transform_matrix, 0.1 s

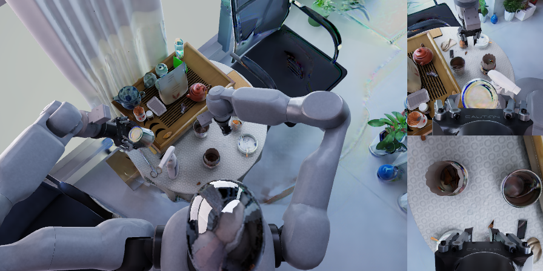R 461 -70 98, 2 -12 -99, 91 42 -3, 29. L 354 235 332, 14 -56 -82, -97 -24 0, 70. Camera -10 46 1311, 35 -2 -94, -1 -100 2
right matrix: -0.423 0.906 0.021 0.461 0.898 0.422 -0.125 -0.070 -0.122 -0.034 -0.992 0.098; gripper: 0.029
left matrix: 0.197 -0.971 0.138 0.354 -0.795 -0.241 -0.557 0.235 0.574 0.000 -0.819 0.332; gripper: 0.070

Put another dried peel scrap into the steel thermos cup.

right matrix: -0.371 0.928 0.041 0.477 0.916 0.373 -0.151 -0.076 -0.155 -0.019 -0.988 0.079
left gripper: 0.050
